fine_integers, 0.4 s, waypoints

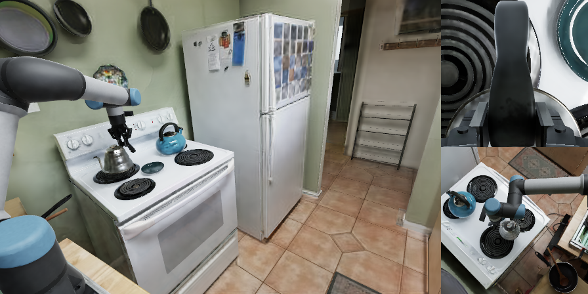R 448 -565 180, 0 1 -100, -94 -34 0, 26. Camera -584 60 550, 51 -77 -37, -85 -53 -7
44773,-56495,18045,-25663,18040,45,2607

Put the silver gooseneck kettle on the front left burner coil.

31841,-55968,15642,-20730,23561,-50,21
